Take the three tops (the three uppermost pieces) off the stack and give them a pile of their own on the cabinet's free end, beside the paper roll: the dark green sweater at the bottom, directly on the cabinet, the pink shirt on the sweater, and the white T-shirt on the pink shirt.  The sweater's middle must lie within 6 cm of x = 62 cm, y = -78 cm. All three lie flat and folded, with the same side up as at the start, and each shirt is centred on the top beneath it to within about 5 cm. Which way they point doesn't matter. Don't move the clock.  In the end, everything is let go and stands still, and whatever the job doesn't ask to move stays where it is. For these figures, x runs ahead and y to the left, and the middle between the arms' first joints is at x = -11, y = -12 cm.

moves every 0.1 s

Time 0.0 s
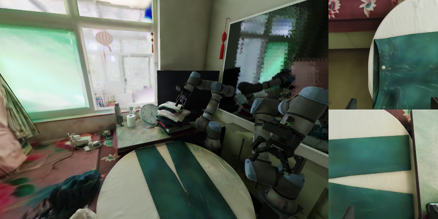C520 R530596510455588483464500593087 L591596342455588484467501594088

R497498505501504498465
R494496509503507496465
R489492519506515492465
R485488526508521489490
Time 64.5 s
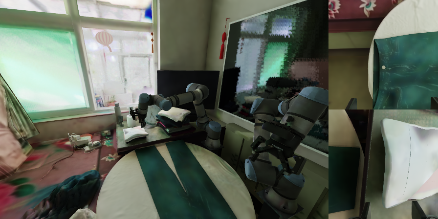C520 R449633507481590538458457580052 L591596342455588484467501594088

done
